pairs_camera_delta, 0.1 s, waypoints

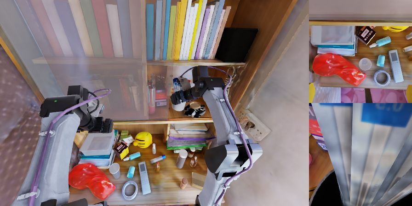R 140 -26 628, -37 17 91, 88 -24 40, 76. L -264 119 508, -7 45 89, 100 2 6, 93. Camera 872, 3 -82 -57

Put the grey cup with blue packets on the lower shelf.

R: position x=-5 y=+13 z=+19 rotation rx=-0.2 ry=+1.0 rz=+0.0 grip=-12 | L: position x=+0 y=+0 z=+0
